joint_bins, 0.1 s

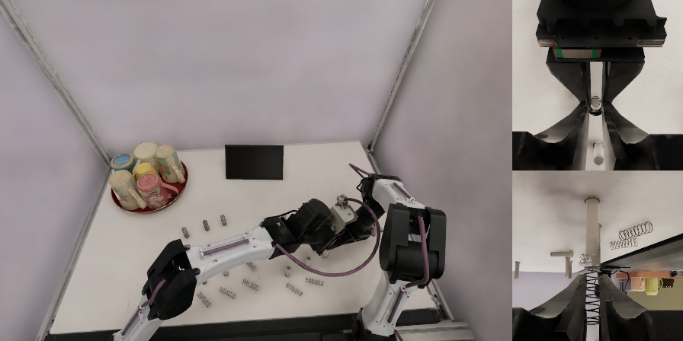R joints -14 106 74 -76 -23 51, 260 -274 83, -17 46 -87, -94 -35 0, 14. L joints -65 130 112 -15 4 2, 255 -261 121, 28 -76 -59, -94 -35 1, 15. Camera -105 -46 859, 66 -1 -75, -5 -100 -3

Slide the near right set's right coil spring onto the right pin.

128 128 128 128 128 128 0 128 128 128 128 128 128 38
